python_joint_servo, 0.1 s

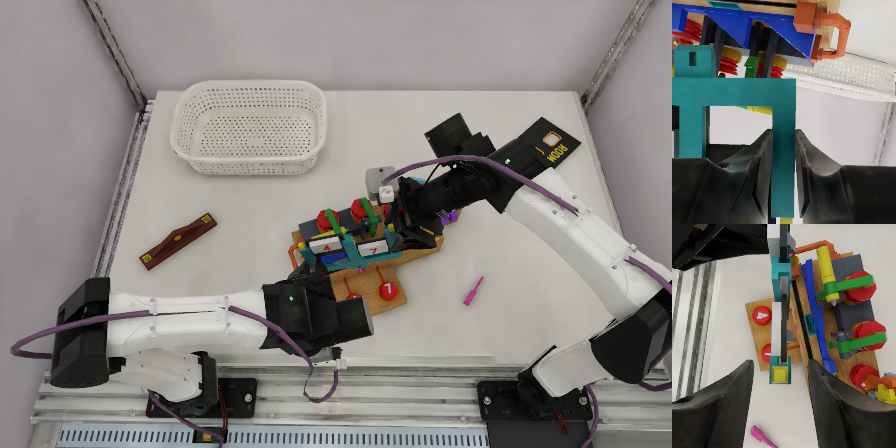R joints 36 85 87 -62 -40 -51, 214 -34 247, -8 74 -66, 99 14 4, 46. L joints -79 73 54 -56 -44 94, 187 95 174, 71 -6 -70, -13 97 -21, 18. Camera -182 46 958, 50 1 -86, 1 -100 -1
right.servo_j([0.635, 1.478, 1.527, -1.084, -0.698, -0.894])
right.gripper.move(0.046)
left.servo_j([-1.387, 1.276, 0.936, -0.972, -0.768, 1.649])
left.gripper.move(0.018)

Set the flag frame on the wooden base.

right.servo_j([0.635, 1.473, 1.530, -1.087, -0.692, -0.896])
right.gripper.move(0.041)
left.servo_j([-1.387, 1.276, 0.936, -0.972, -0.769, 1.649])
left.gripper.move(0.004)
